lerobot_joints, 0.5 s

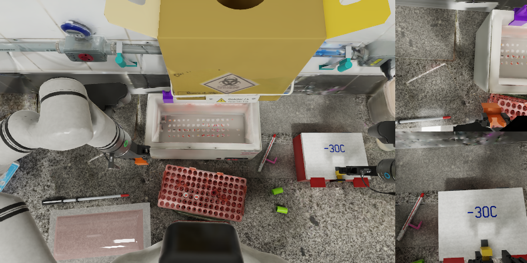R joints 5 54 -71 -104 -95 -106 194, 249 -427 144, 15 1 -99, 1 -100 0, 37. L joints -72 -62 106 100 74 110 -255, 270 159 214, 0 -8 -100, 5 -100 8, 26. Camera 149 5 845, 29 0 -96, 1 -100 0
{"right_j1.pos": 4.9, "right_j2.pos": 54.1, "right_j3.pos": -71.2, "right_j4.pos": -103.8, "right_j5.pos": -95.0, "right_j6.pos": -106.0, "right_j7.pos": 193.8, "right_grip.pos": 60, "left_j1.pos": -71.5, "left_j2.pos": -61.5, "left_j3.pos": 106.5, "left_j4.pos": 100.1, "left_j5.pos": 74.4, "left_j6.pos": 110.2, "left_j7.pos": -255.0, "left_grip.pos": 41}

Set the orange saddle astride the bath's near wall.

{"right_j1.pos": 4.9, "right_j2.pos": 54.1, "right_j3.pos": -71.2, "right_j4.pos": -103.8, "right_j5.pos": -95.0, "right_j6.pos": -106.0, "right_j7.pos": 193.8, "right_grip.pos": 58, "left_j1.pos": -80.1, "left_j2.pos": -65.3, "left_j3.pos": 111.1, "left_j4.pos": 89.1, "left_j5.pos": 75.7, "left_j6.pos": 108.7, "left_j7.pos": -250.5, "left_grip.pos": 0}
